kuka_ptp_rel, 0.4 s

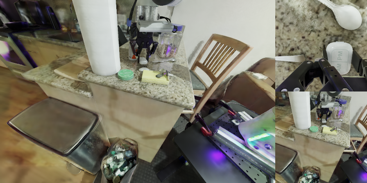R joints 8 16 23 -112 -6 126 44, 517 303 24, -3 -1 -100, 20 98 -1, 45. Camera 97 570 238, 64 -38 -66, -47 -88 6

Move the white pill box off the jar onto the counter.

PTP_REL {A1 -0.21, A2 0.18, A3 0.05, A4 -0.26, A5 0.39, A6 0.46, A7 -0.24}
GRIP(9.7)
